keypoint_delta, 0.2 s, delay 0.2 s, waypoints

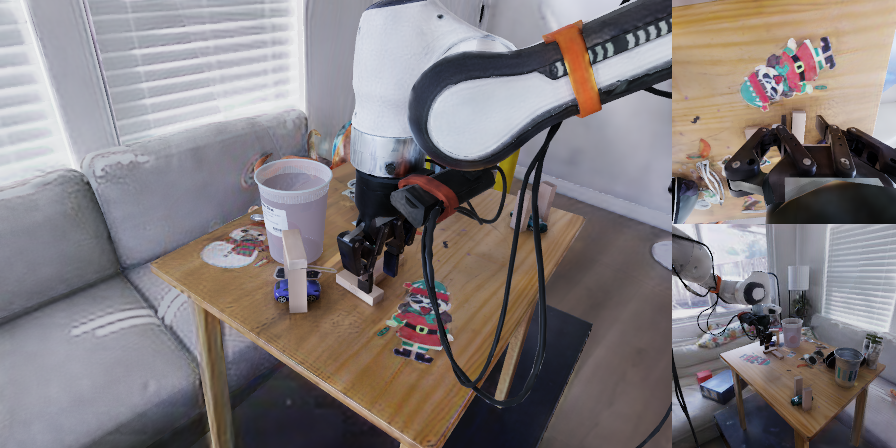R 63 389 498, 0 100 0, -72 0 -70, 51. Camera 434, 1 52 85, 100 -1 0

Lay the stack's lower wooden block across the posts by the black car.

R496527502498499496504500502
